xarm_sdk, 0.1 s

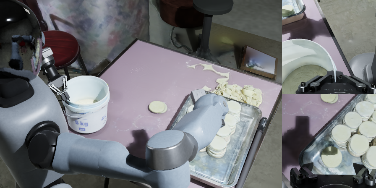R 495 -246 191, 19 40 -90, 91 -42 0, 84. L 247 199 174, 8 -61 -79, -100 -2 -9, 4. Camera -224 -858 1243, 46 58 -67, 78 -63 0
right.set_servo_cartesian([495.5, -246.3, 191.2, 179.9, -25.9, 65.0])
right.set_gripper_position(692)
left.set_servo_cartesian([247.1, 199.1, 174.4, -173.7, -37.5, -92.5])
left.set_gripper_position(33)

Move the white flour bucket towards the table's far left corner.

right.set_servo_cartesian([495.6, -246.6, 191.3, 179.9, -25.8, 65.0])
right.set_gripper_position(702)
left.set_servo_cartesian([250.5, 196.8, 207.1, -171.4, -37.4, -94.4])
left.set_gripper_position(0)
